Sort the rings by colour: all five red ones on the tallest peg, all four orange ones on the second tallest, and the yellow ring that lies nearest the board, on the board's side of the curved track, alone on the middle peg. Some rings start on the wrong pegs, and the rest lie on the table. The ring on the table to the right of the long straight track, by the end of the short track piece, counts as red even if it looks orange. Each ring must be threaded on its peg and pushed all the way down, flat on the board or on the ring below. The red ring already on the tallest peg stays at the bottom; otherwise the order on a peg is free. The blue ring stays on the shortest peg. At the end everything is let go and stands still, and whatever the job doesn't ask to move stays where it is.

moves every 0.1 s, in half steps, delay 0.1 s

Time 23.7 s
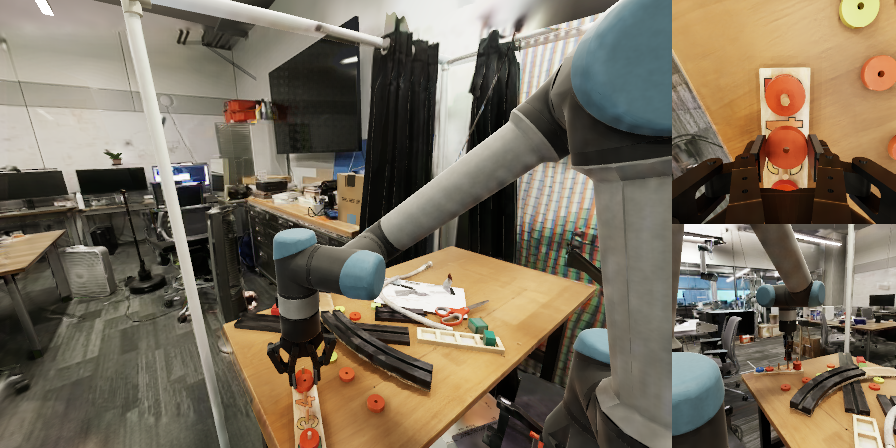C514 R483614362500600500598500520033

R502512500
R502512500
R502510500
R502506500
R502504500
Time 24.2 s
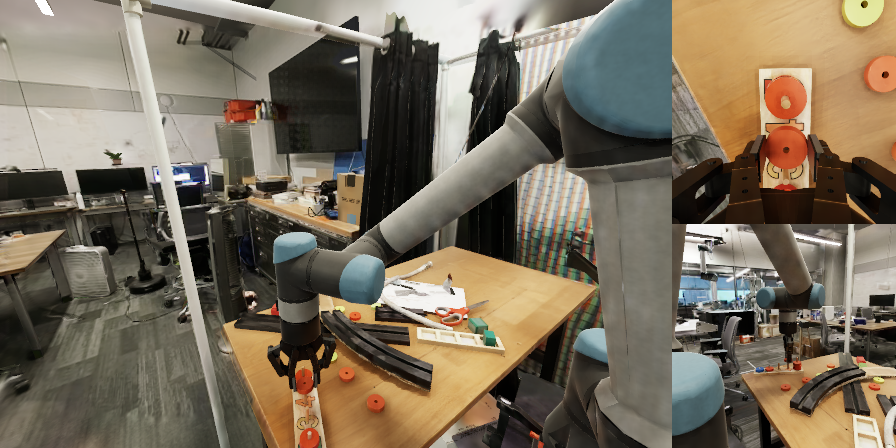C514 R483616362500600500598500520033

R502504500
hold
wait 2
R500508500
R498516500
R498530500
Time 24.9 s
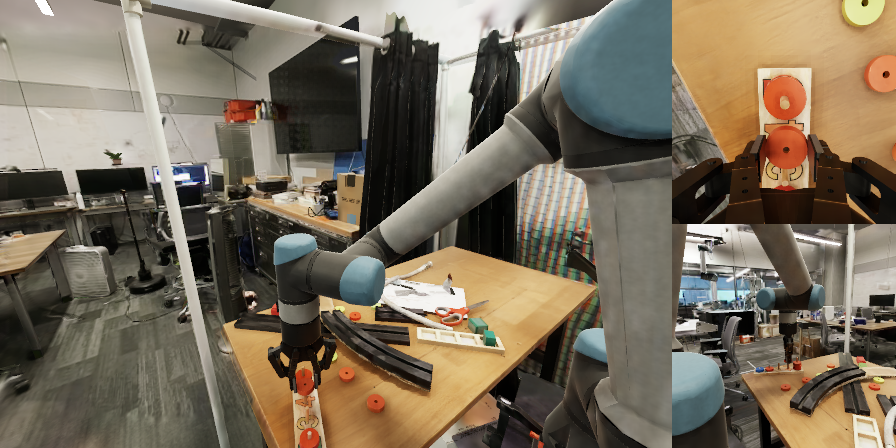C514 R483618362501600500598499520033

R500540500
R500536500
R500526500
R500514500
R502510500
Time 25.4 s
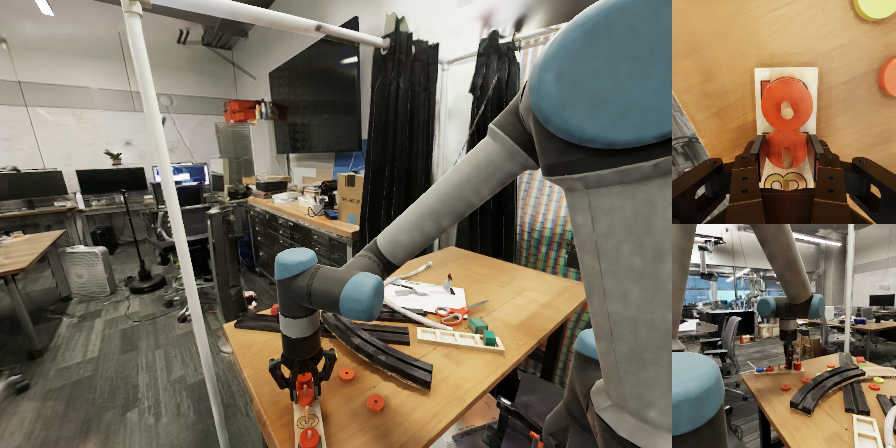C514 R483624362501600500598499520033

R500504500500502500515
R500502500500502500515
R500494500500500500515
R500486500500500500506
R498464500
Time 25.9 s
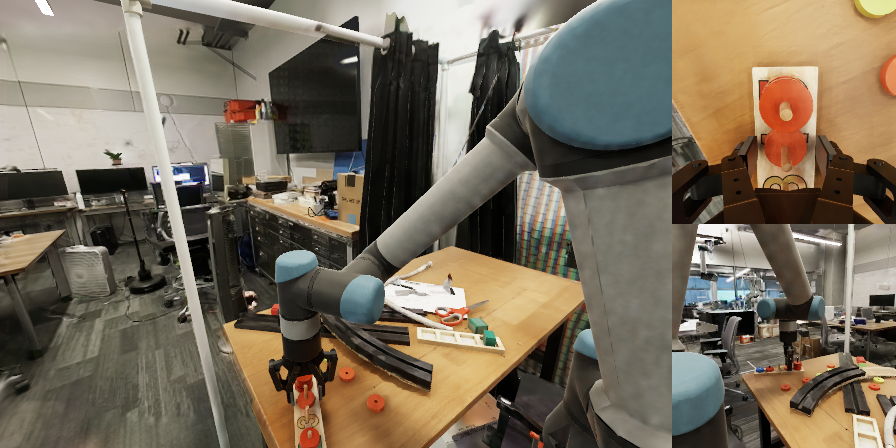C514 R484624362501600499598499519048

R498444500
R535430501
R573428499
R618452501
R639476500
